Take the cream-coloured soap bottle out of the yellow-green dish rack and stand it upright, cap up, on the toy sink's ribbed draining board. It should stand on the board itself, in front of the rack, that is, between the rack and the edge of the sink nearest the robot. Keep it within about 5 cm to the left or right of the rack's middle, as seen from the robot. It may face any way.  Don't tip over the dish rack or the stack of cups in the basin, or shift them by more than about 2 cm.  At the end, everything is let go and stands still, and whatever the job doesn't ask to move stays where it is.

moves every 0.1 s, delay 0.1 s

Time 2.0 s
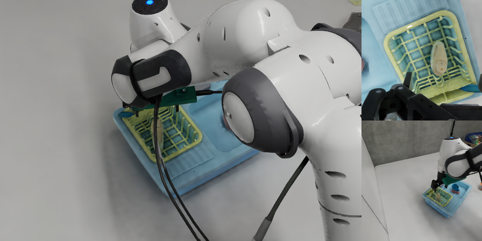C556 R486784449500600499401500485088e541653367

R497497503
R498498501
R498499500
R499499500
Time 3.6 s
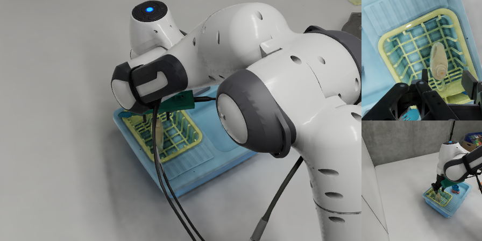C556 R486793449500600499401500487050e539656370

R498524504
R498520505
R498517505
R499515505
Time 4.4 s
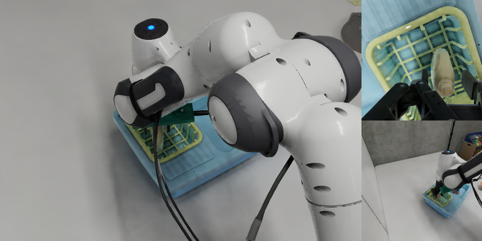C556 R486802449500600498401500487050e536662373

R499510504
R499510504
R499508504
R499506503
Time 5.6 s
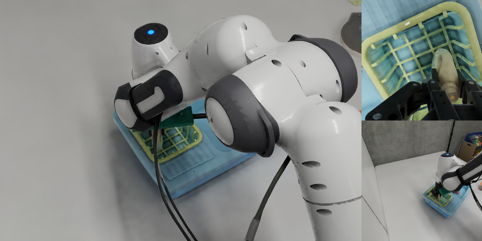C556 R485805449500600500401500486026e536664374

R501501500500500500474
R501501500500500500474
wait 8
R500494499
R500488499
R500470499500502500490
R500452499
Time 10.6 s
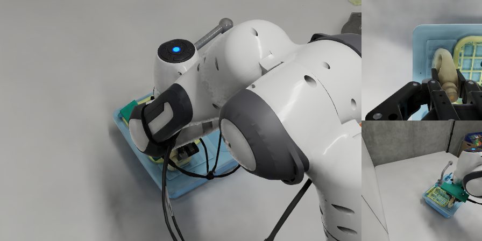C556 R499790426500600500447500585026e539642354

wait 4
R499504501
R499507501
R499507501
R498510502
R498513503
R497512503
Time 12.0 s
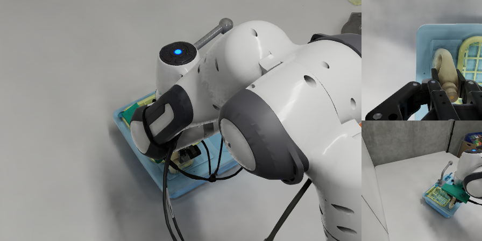C556 R500791425501600499447502585026e538642354

R494516508
R494517508
R494519508
R494522508
R494522508
R500500500
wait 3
R500501500500500500540
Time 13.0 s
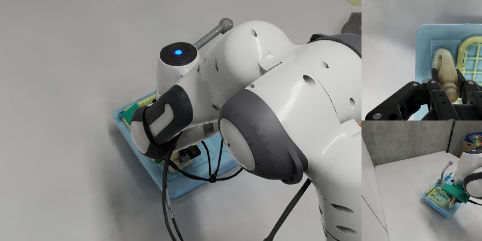C556 R500791425500600499447501585026e538642354

R500500500500500500540
R500500500500500500540
R500500500500500500540
R500496501500500500540
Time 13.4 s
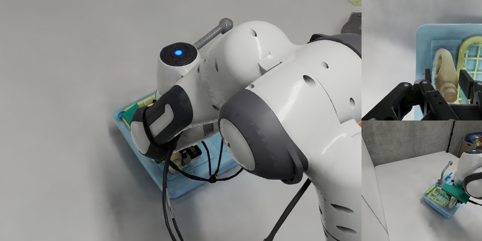C556 R500792425500600499447501585052e538642354

R499492501500500500536
R499481501500500500527
R500471500500500500519
R501459499499500499510
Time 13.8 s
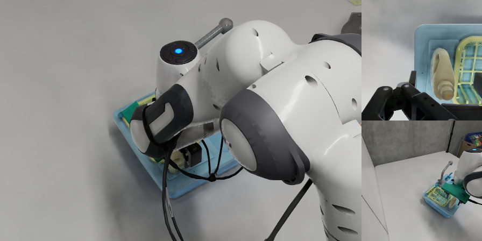C556 R499789426499600500447500585086e540641352

R503450497
R505446497
R506446497
R507457496
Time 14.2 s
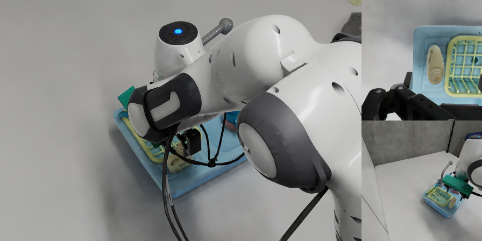C556 R498775426498600499446500584088e544636347

R507468496500501497500
R507482496500502497500
R506492497500502497500
R505498497499502497500
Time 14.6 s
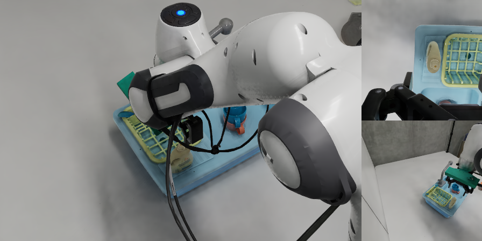C556 R498766425497600500445499584088e548632342

R505500498499502496500
R504500499499502496500
R504499500500502497500
R502499501500502497500
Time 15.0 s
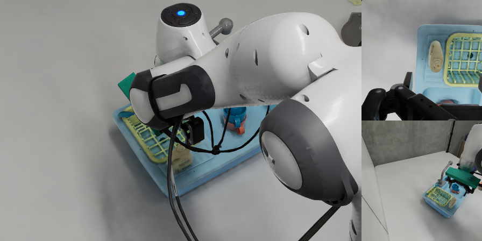C556 R499767425499600499446500584088e548632342

R501499501
hold
R499498502
R499499502
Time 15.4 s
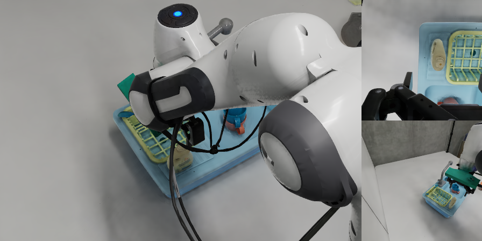C556 R500767424501600499447501585088e548632342

R499500502
hold
hold
hold
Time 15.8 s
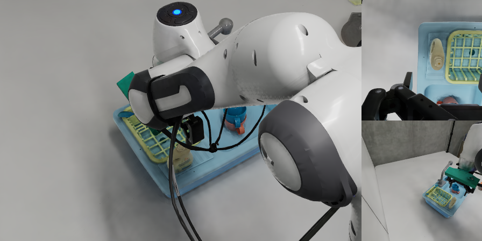C556 R500766425501600499447501585088e548632342

hold
hold
hold
hold
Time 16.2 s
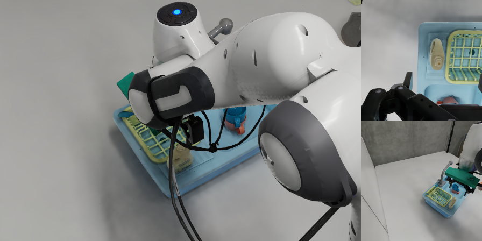C556 R500766425501600499447501585088e548632342

hold
hold
hold
hold
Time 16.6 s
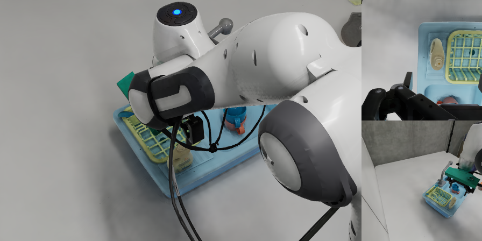C556 R500766425501600499447501585088e548632342

hold
hold
hold
hold
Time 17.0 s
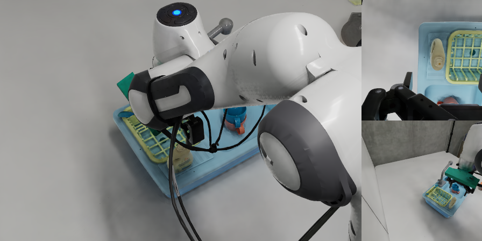C556 R500767425501600499447501585088e548632342

done
